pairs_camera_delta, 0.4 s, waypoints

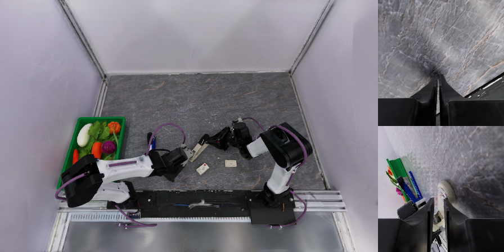R 105 70 1036, -66 -18 73, 44 69 58, 12. L -70 224 962, 28 24 93, 71 60 -37, 0. Camera 963, -3 -49 -87

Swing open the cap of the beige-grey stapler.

R: position x=+13 y=+13 z=+11 rotation rx=-2.2 ry=+3.4 rz=-0.1 grip=-12 | L: grip=+56
